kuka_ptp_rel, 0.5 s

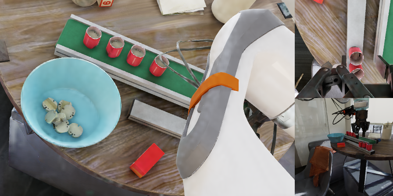R joints -13 22 -31 -83 12 104 71, 536 -406 90, 1 2 -100, 92 -40 1, 55. Camera 298 0 711, 40 -34 -85, -14 -94 31

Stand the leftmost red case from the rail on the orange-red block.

PTP_REL {A1 -0.02, A2 0.17, A3 0.03, A4 -0.35, A5 0.03, A6 0.33, A7 -0.20}
GRIP(54.3)
